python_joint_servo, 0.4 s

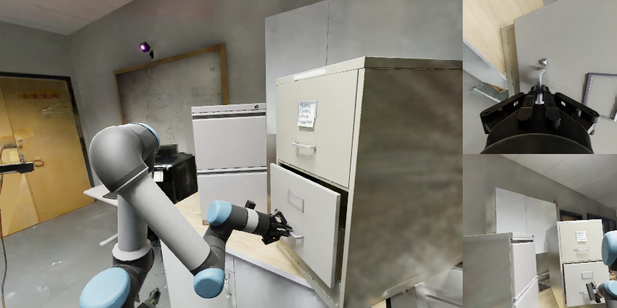R joints -237 -80 138 -208 -73 -99, 464 -343 226, 69 -55 -47, 37 -29 88, 11. Camera -184 -544 678, 81 53 -23, 54 -84 -5
arm.servo_j([-4.142, -1.399, 2.400, -3.634, -1.278, -1.730])
arm.gripper.move(0.011)

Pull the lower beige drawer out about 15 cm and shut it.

arm.servo_j([-4.116, -1.343, 2.325, -3.615, -1.299, -1.717])
arm.gripper.move(0.000)
